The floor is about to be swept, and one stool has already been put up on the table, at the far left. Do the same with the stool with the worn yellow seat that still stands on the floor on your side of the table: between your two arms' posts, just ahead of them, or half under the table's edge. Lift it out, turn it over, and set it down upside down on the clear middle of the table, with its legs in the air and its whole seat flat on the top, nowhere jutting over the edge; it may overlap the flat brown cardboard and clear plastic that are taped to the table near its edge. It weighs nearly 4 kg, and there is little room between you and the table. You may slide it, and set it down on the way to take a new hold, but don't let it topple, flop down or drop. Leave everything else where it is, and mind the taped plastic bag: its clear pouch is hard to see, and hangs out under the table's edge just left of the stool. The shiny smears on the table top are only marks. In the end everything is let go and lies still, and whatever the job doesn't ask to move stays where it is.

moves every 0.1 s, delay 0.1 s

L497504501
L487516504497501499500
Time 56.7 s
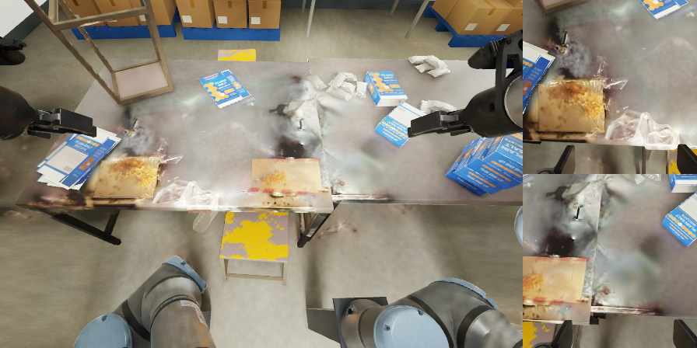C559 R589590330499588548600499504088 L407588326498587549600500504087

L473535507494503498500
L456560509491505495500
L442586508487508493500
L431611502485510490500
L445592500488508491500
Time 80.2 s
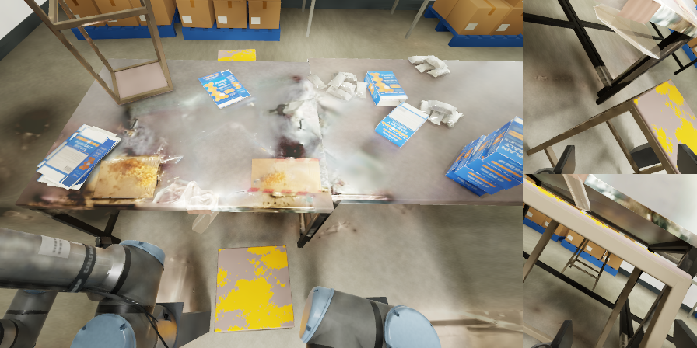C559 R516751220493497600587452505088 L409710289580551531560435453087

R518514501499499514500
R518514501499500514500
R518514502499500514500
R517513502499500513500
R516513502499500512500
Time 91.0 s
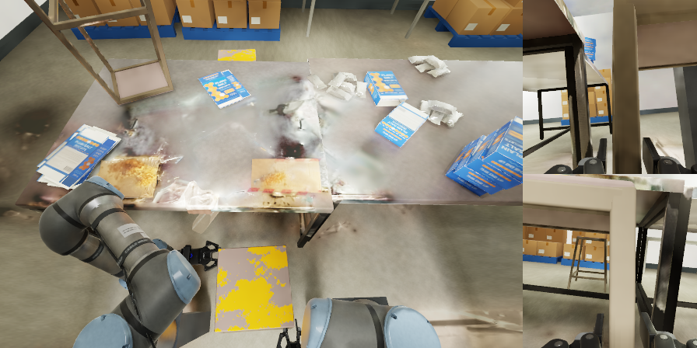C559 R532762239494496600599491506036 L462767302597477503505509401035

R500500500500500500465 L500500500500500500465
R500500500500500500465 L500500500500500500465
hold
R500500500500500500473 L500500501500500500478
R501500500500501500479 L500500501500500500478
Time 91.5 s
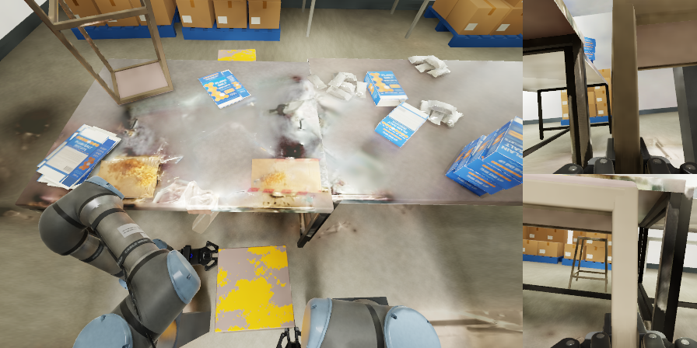C559 R531762239493496600599491506022 L462767302597478503505509401022

R501500500500501500479 L500500501500500500478
R501500500500501500479
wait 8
R501495497499500500490 L499497497499500500490
R500489495498500499490 L499495495498500499490
R500484492497500499490 L499493492497500499490
R500479492496500499490 L499491491497500498490
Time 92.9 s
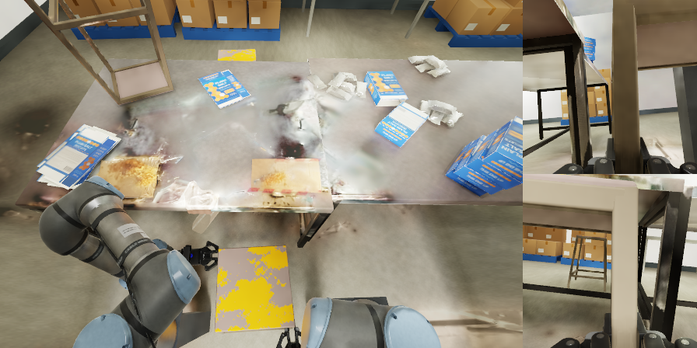C559 R531762239494497600599491506022 L462767302597477503505508400022

R500478491496500498490 L499490490496500498490
R500477491496500498490 L499490490496500498490
R499476491496500498490 L499489489496500498490
R499476491496500498490 L499489489496500498490
R499475491496500498490 L500489489496500498490
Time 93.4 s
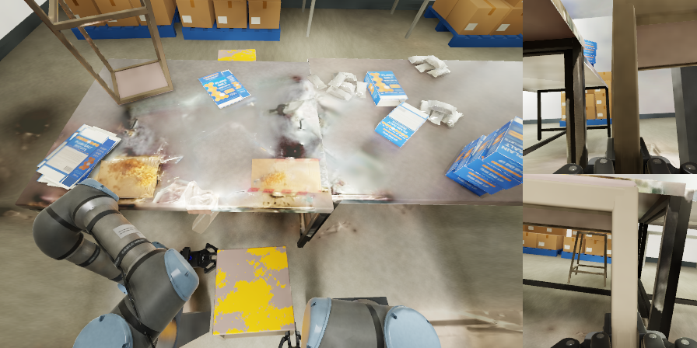C559 R531755237494501600599489506022 L462764299597476504505504400022

R499475491496500498490 L500489489496500498490
R500475491496500498490 L500489489496500498490
R500476492497500498490 L500490490496500498490
R500476492497500498490 L500490490496500498490
R500476493497500498490 L500490490496500498490
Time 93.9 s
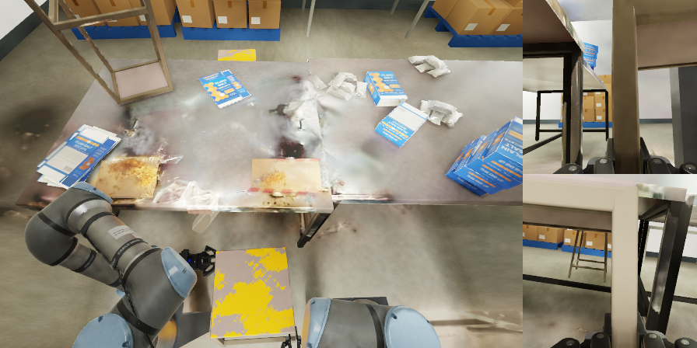C559 R531749234494506600599487506022 L462761296596474505505500400022

R500476493496500498490 L500489490495500498490
R500475493496500498490 L500489490495500498490
R500475493496500498490 L500489490495500498490
R499475492496500498490 L500489490495500498490
R499475492496500498490 L500489490496500498490
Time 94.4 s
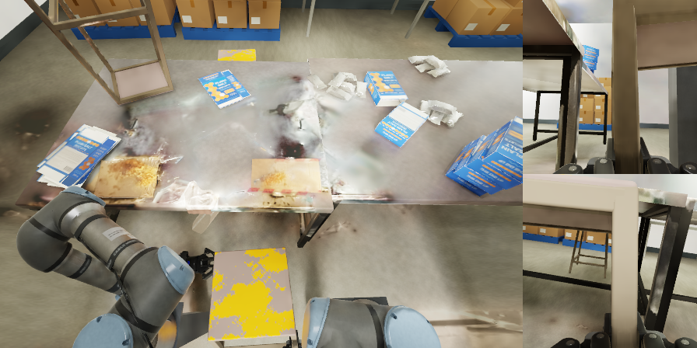C559 R531742232494510599599486507022 L462758293596473506505496400022

R499475492496500498490 L500489490496499498490
R499474493496500498490 L500489490496499498490
R500474494496500498490 L501489491496499498490
R500474494496500498490 L501489491495500498490
R500474495496500498490 L501489491495500498490
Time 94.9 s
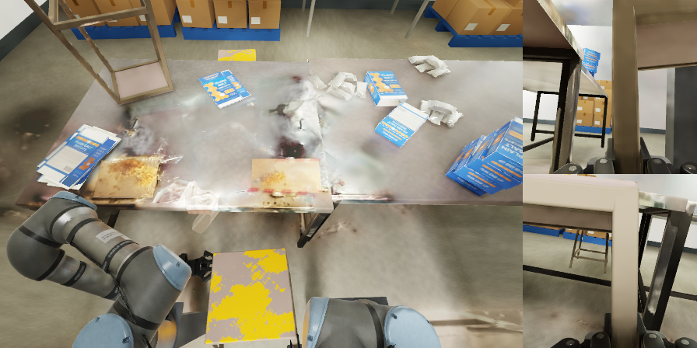C559 R530735229495515599598484508022 L462755290595471508505491401022

R499474495496500498490 L501489491495500498490
R499474495496501498490 L501489491495500498490
R499474495496501498490 L501488491496500498490
R499475495496500498490 L501489492496500498490
R500480496 L501491493497500498490
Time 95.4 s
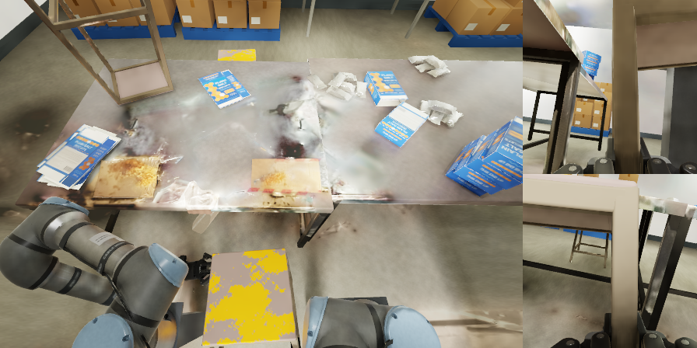C559 R530728228495519598598483508022 L462752287595470509505487401022

R500481497 L501491494497500498490
R500482497498500499490 L501492495497500498490
R500482498 L501492495497500498490
R499482498498500499490 L501492495497500498490
R499483498498500499490 L501492496497500499490
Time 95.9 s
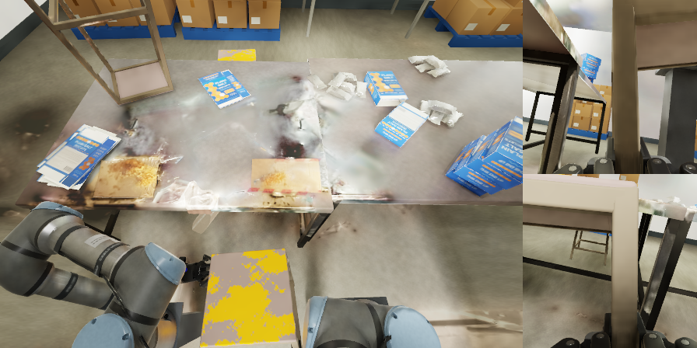C559 R530722226495522597598482509022 L462750285594468509504483401022

R499484498498500499490 L501493496497500499490
R500486499498500499490 L501493496
R500487499 L500494496
R500488499498500499490 L500494497498500499490
R500489499 L500494497
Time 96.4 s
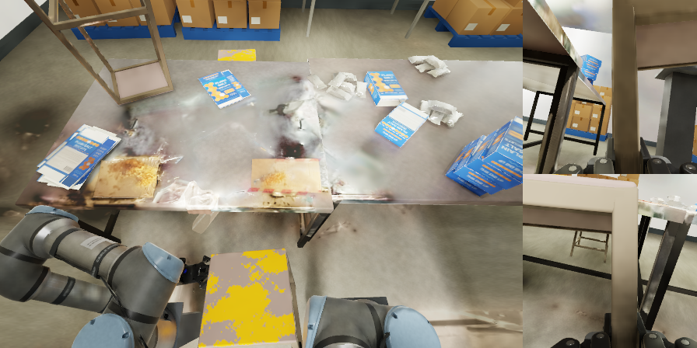C559 R529718226496525597598481509022 L463748284594468510504481402022

R500490499 L500495498
R500491499499500499490 L500495498498500499490
R500492500 L500496498
R500492500 L500496498
R500493500499500499490 L500496498
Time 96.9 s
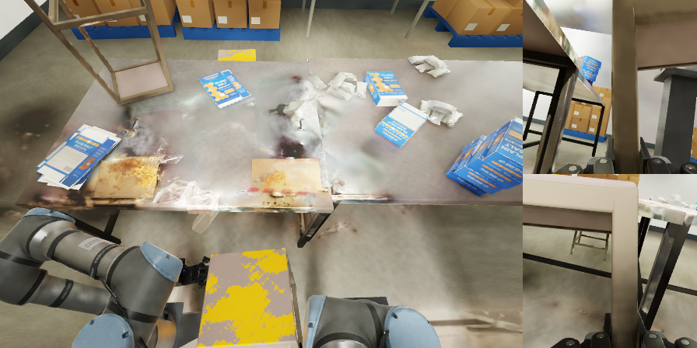C559 R529716225496526596598481509022 L463747283594467510504479402022

R500493500 L500497499
R500493500 L500497499
R500494500 L500497499499500499490
R500494500 L500497499
R500494500 L500497499
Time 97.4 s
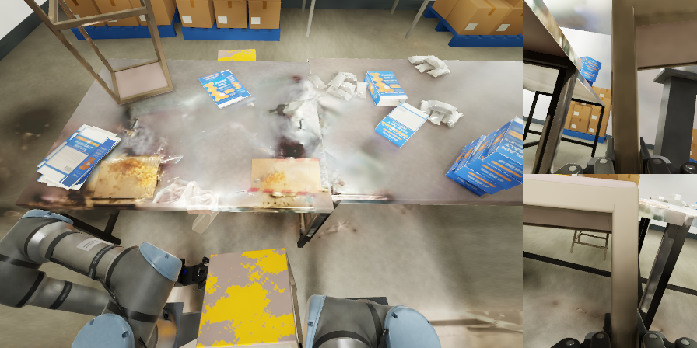C559 R529714225496527596598480510022 L463746283594467510503479402022

R500494500499500499490 L500497499
R500494500 L501497499499499499490
R500494499 L501497499
R500494499 L501497499
R500495499 L501497499498500499490
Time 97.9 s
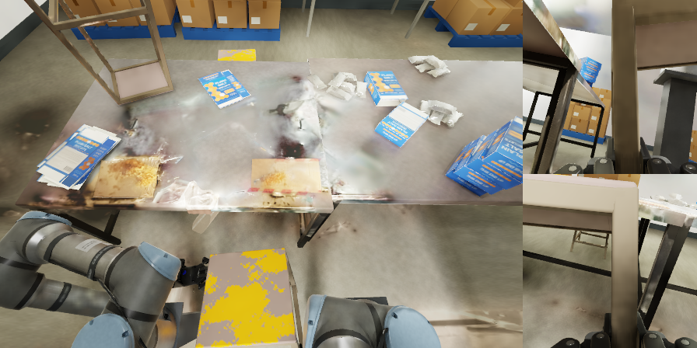C559 R529713225496528596597480510022 L463746282594467511503478403022

R500496500 L501497499
R500497500 L500498499
R501497500 L500498500
R501498500
R501498500
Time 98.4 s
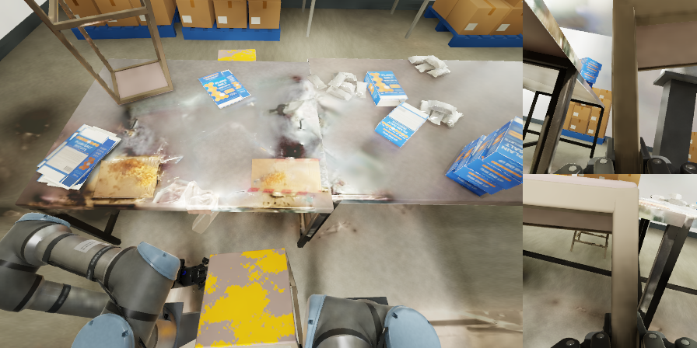C559 R529712225496528596597480510022 L463746282594467511503477403022

R501498500
R501498500
R501498500
R500492500499501499490 L501495499
R499486500498501499490 L501493497498500499490
R498481500497501498490 L501490496497500499490
R498478500497501498490 L501488495496500498490
R497476500496500498490 L501487494496500498490
R497475500496500498490 L501487494496500498490
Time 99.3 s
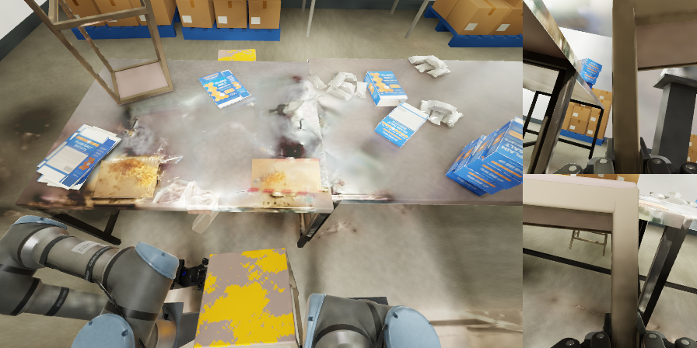C559 R528709225498531595597479509022 L463744281593466512503475403022

R497474501496500498490 L501486494496500498490
R497475501496500498490 L501486494496500498490
R497474501496500498490 L501486495496500498490
R496475502496500498490 L501486495496500497490
R496474502497500498490 L500485496496500497490
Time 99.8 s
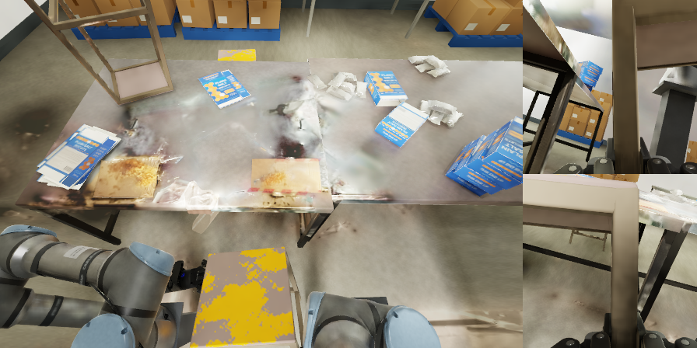C559 R528701225499535594597477510022 L463740280593465513503471404022

R495475502497500498490 L500485496496501497490
R495474503497500498490 L500485496496501497490
R495474503496500498490 L500485496495501498490
R495474503496500498490 L500485496495501498490
R496475503496500498490 L500485496496500498490
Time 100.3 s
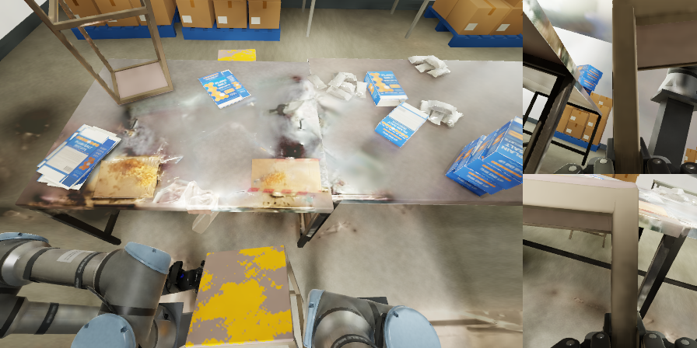C559 R526694225500539592596475511022 L463737279592464514501467406022

R492458507494501497490 L499475496493501497490
R489441510491501497490 L498465496490501496490
R487425515488502497490 L498453497488502495490
R487414518486503497490 L499444498486503496490
R491432515489502498490 L500454499489502497490
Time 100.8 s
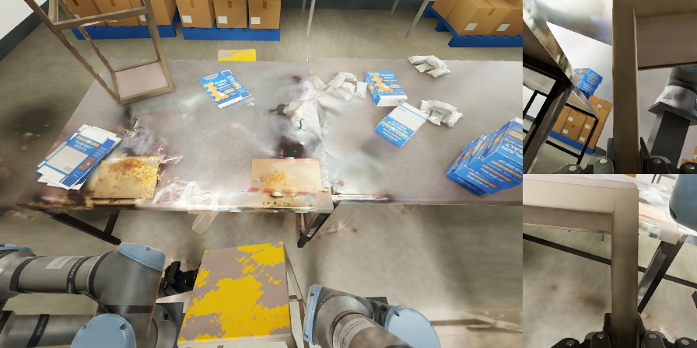C559 R524680227502546589596474512022 L462729278591462516499459409022

R493429516488503500490 L500447501488504499490
R494426516488504502490 L499441502488505501490
R495419522486505506490 L495428506486506505490
R497413527485506509490 L491418509484506508490
R499432523488505508490 L493434509488504507490
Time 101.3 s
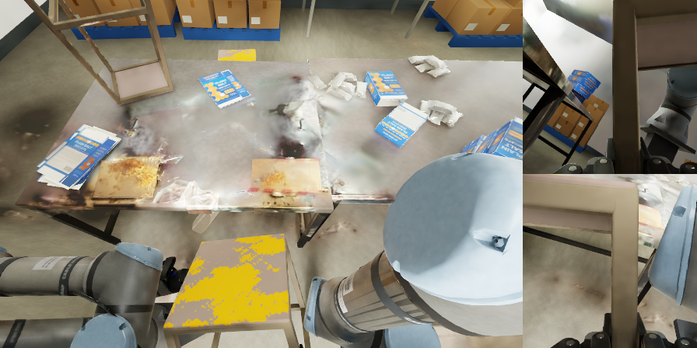C559 R521660231505556583596475511022 L461715278592464517496449414022

R504433530487504507490 L498436513487504507490
R509434536486504507490 L504440516486503506490
R510444534487503505490 L507451515487503505490
R511454530489502504490 L509461512489502503490
R510466524491502502490 L510472509491502502490
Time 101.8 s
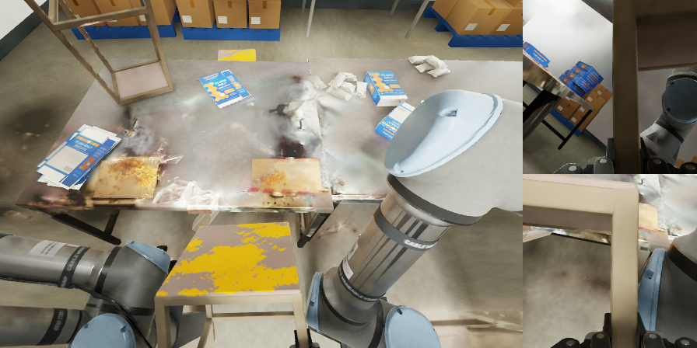C559 R522637241504569573598485509022 L460694282595475518497435424022

R509473519492501501490 L510479507492502501490
R508477517493501501490 L510483505493502500490
R508479515494501501490 L510484505493502500490
R508480515494501501490 L510485504494501500490
R507480514494501501490 L510486504494501500490
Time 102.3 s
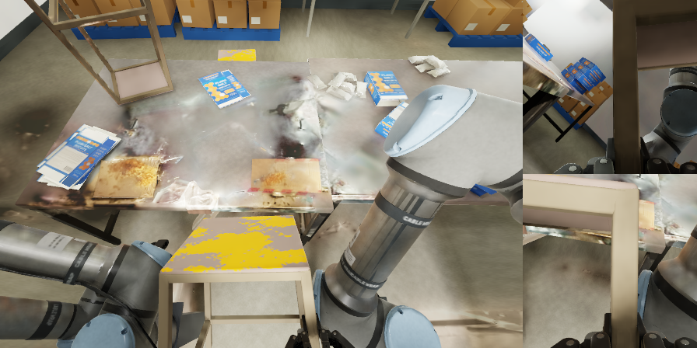C559 R525629247504574567599487509022 L462688284596478518497429429022

R508481514493502501490 L511486504493502500490
R508481514492502501490 L511487503493502500490
R508481514492502501490 L512488502492503500490
R508482515491503501490 L512488502491503500490
R509482515491503501490 L512488501491503500490
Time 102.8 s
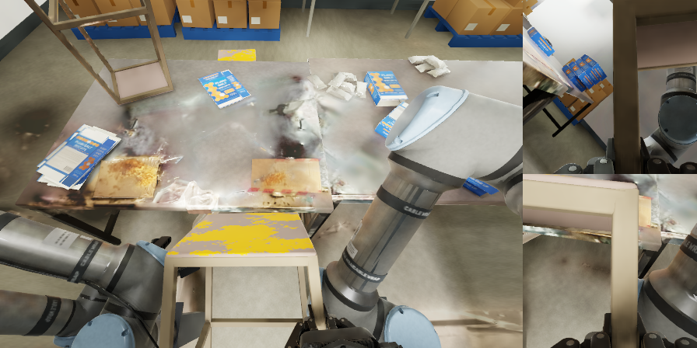C559 R528624251505579561599488508022 L465684286596480518496424435022

R509482515491503501490 L512488501491503500490
R509482515491503501490 L512488501491503500490
R507485512493502501490 L511490501493502499490
R508485512493502501490 L511490500492503499490
R508486513492502501490 L512491499492503500490
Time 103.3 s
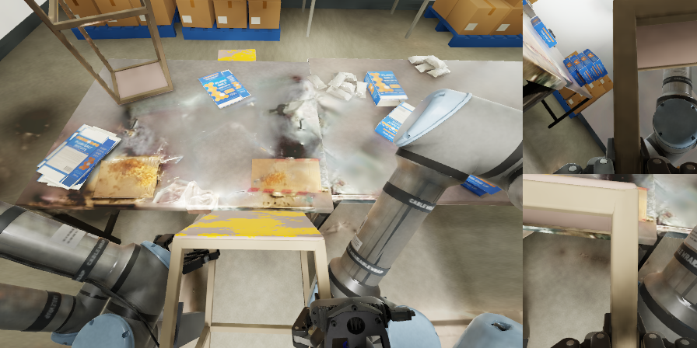C559 R530619255506584554599490506022 L468682286597482517495419442022

R509485514491503501490 L513491499490503500490
R510485515490503501490 L513491498490504500490
R511485515490503501490 L514491498489504500490
R511485515489503501490 L514490498489504500490
R512486515489503502490 L514491498489504500490
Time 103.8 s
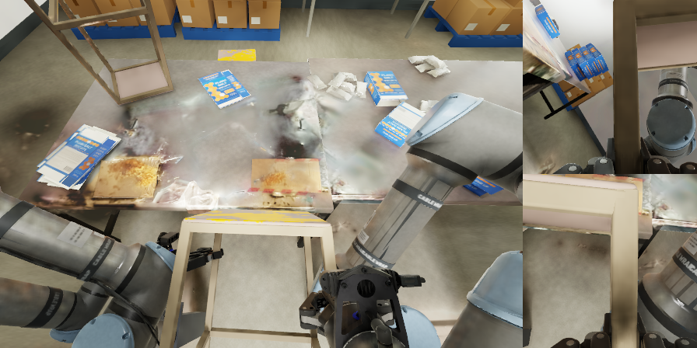C559 R533614260507589546599491503022 L471680286598484515494414450022

R512487516488504502490 L515491498489504500490
R512488516488504502490 L515492498488504501490
R512489517488504502490 L515493498488504501490
R513489517488504502490 L515493497488504501490
R511490515490503502490 L513493497490504500490
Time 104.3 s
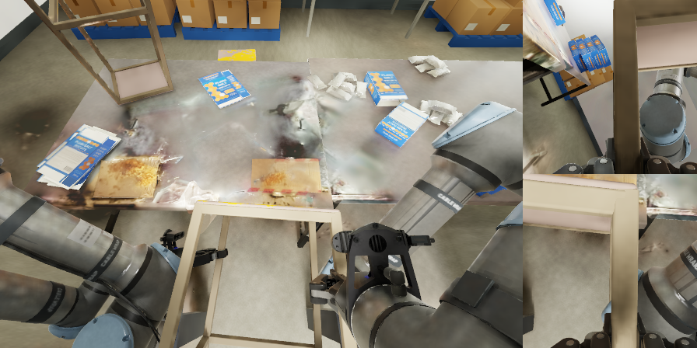C559 R537611264508594535600492500022 L475678286598487513494409460022

R511492515490503503490 L512493498490503501490
R511494516490503504490 L510493499490503501490
R511496518490503504490 L509494500489503502490
R511497519490503504490 L509494500489504502490
R511497520490503504490 L509494500489504502490
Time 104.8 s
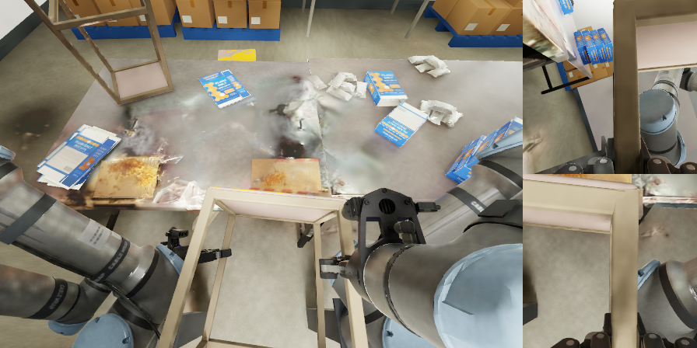C559 R541609269507597524600494498022 L478677286599491511494405470022

R509499521491502505490 L506495502490503503490
R507501522492502505490 L502495504491502503490
R505503522492501505490 L500495505492501503490
R504504523493501505490 L498495506492501504490
R504504523493500505490 L497495507492501504490
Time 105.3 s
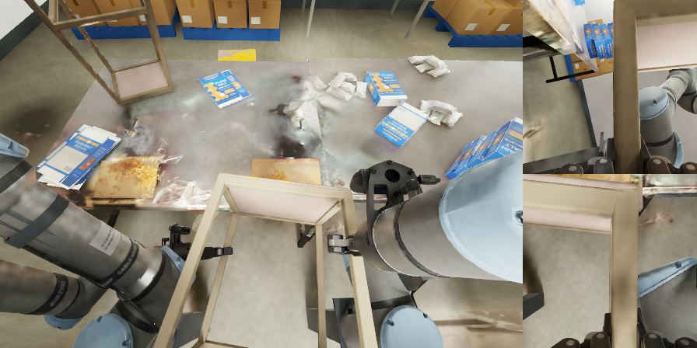C559 R544609275503599514600497495022 L479676288599495509497402480022

R503503519495500505490 L498495505494501503490
R501504520496499504490 L497495506495500502490
R499504520497498504490 L495496506496499502490
R498505522498497504490 L493496508497498502490
R497505523498497505490 L492496508497497503490
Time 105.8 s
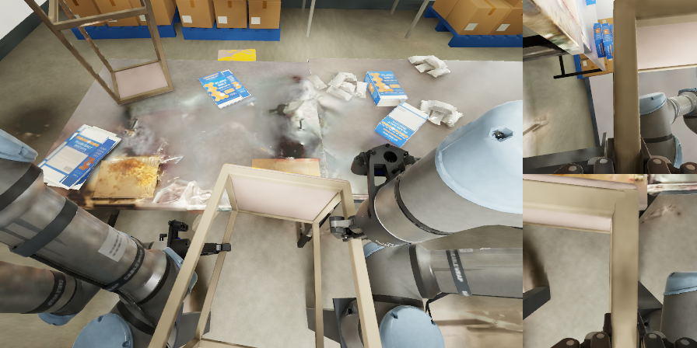C559 R545610281499600509600501496022 L477675290600500509502401485022

R497506524499497505490 L492495509497497503490
R497506524498497505490 L492495509497497503490
R497506525499497505490 L492495510497497503490
R497505521499497504490 L493495508497498502490
R496504521499497504490 L493495508498497502490
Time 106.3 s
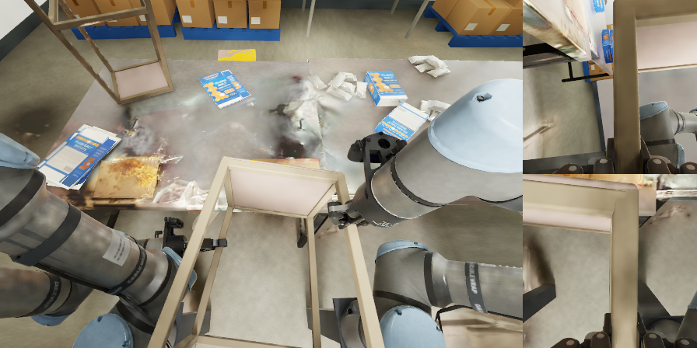C559 R545612288495600507600505499022 L474675293599504513506401487022

R496504521500496504490 L493495508499497502490
R495505522500496504490 L492495509499496502490
R495505523500495504490 L492495510499496502490
R494505524501495504490 L492495510499495502490
R494505524501495504490 L492495510499495502490
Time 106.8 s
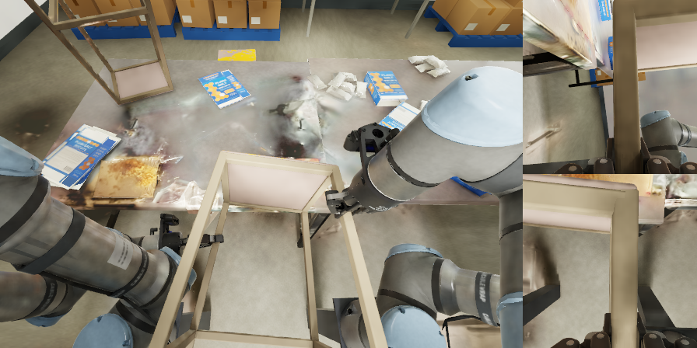C559 R544614295491599506600509502022 L472674296598508516510401488022

R494505524501495504490 L491495510500495502490
R494505524501495504490 L491495510500495502490
R494505524501495504490 L492494511500495502490
R494504525501494504490 L492494511500495502490
R494504525501494504490 L493494511500495502490
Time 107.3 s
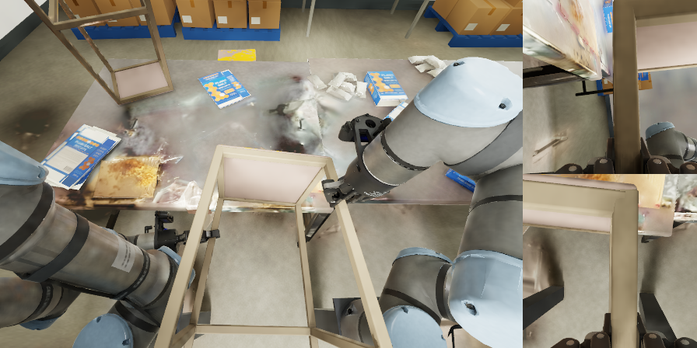C559 R543616302488599506599512507022 L468673300597511521514402488022

R494504525501494504490 L493494511501495502490
R494503525502494504490 L493494511501495502490
R493503525502494505490 L494494512501495502490
R493502525502494505490 L494494512501495502490
R493502525502494505490 L494494512501495502490
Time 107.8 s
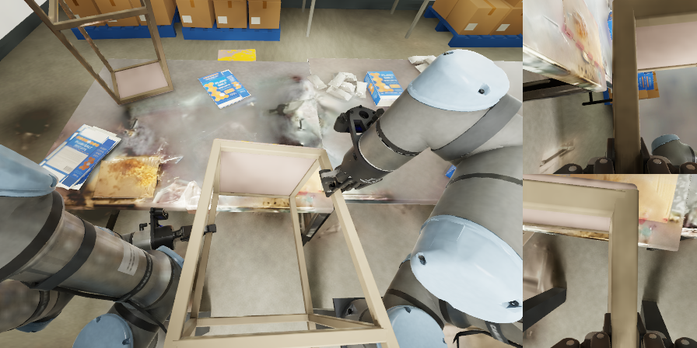C559 R542617309484599506598515513022 L465672304595514527518402487022

R493501525502494504490 L495494512501495502490
R493500525503494504490 L496494512501495502490
R494499525503494504490 L496494512501495501490
R494499525503494504490 L497493513502495501490
R494499525503494504490 L497493513502495501490
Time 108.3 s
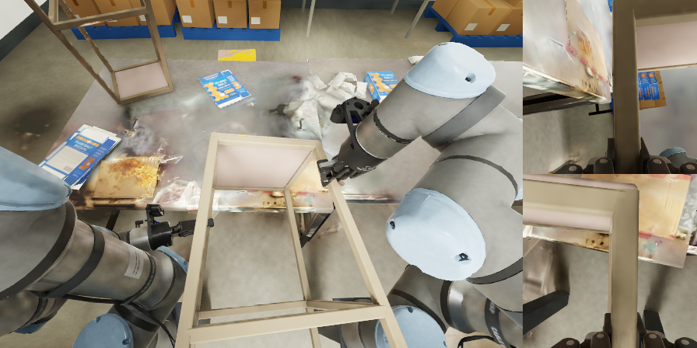C559 R541618317481598507597518519022 L463670308593516532522403487022

R494499525503495504490 L498493513502495501490
R494498525503495504490 L498493513502495502490
R494498525503495504490 L498494513502495502490
R495497525503494503490 L499493514502495501490
R496496525503494503490 L501493514502495501490
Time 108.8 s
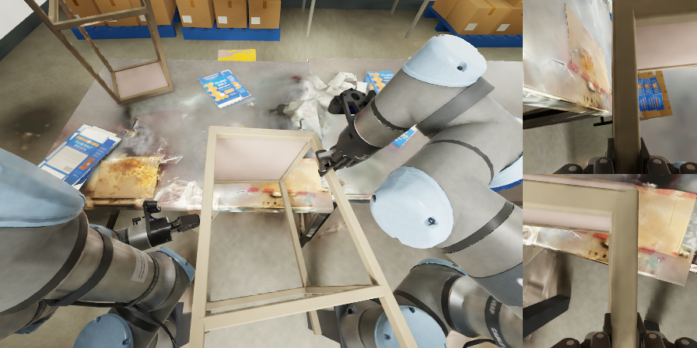C559 R541619324477597509595520525022 L461669313591518538525404485022

R497495525503494503490 L502493515502495501490
R497494525503495503490 L503493515502495501490
R497494525503495503490 L503493516502495500490
R497494524503495503490 L503493516502496500490
R497494524503495503490 L504493516503496501490
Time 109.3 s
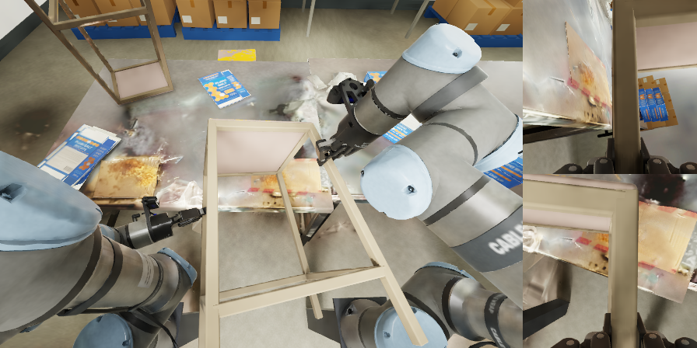C559 R541618332475596510593521530022 L461667318588518543527405484022

R500500500500500500490 L500500500500500500490
R500500500500500500490 L500500500500500500490
R504501497 L495501496
R506500498 L494501497
R505499500 L493500498
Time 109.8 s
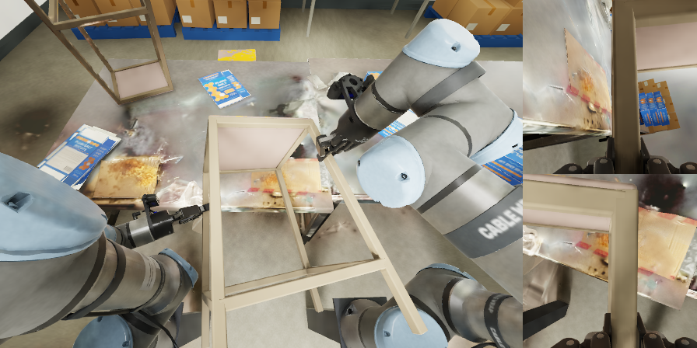C559 R541618334474596510592521531022 L461666319588518545528405483022

R505498501 L493502495
R504498497 L495502496
R502497497 L498502496
R502497493 L501502498
R501496494 L502501499
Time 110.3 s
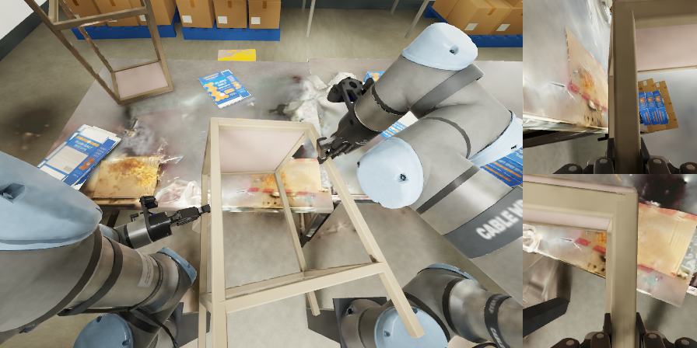C559 R542619333474596509592522531022 L460666318588518545527405484022

R500496489 L502501500
R500496491
R499497494
R499498496
R499498498
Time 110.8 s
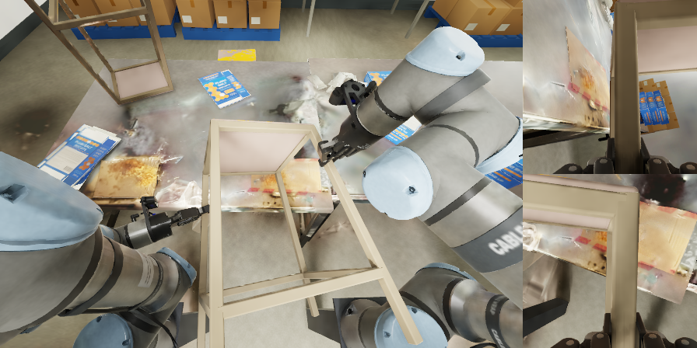C559 R542619331475596510593521531022 L460667318588518545528405483022

R499498499
R499498500
R499498500
R499498500
R499498500
R498497506501499501490 L501499502
R497495512 L502498505501499500490
R496493517502498502490 L503497507
R495491521503497502490 L503496509501498500490
R494490523503497502490 L504496510
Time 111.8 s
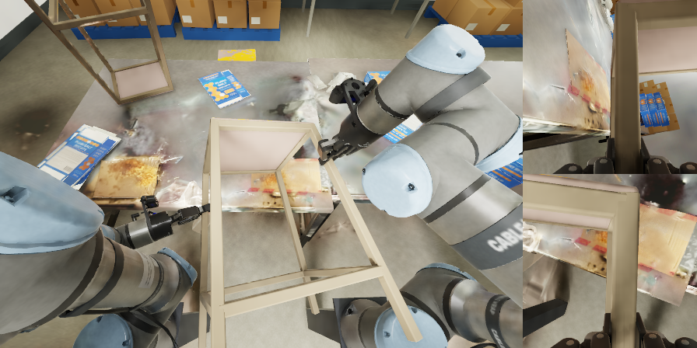C559 R542618332474596511592521532022 L461666319587518546528405483022

R494490523503496502490 L504496509501498500490
R496490522503497502490 L504495512
R497490522503497502490 L504493515502499501490
R499490522503498502490 L504492518
R500490522503498502490 L504491520502499501490
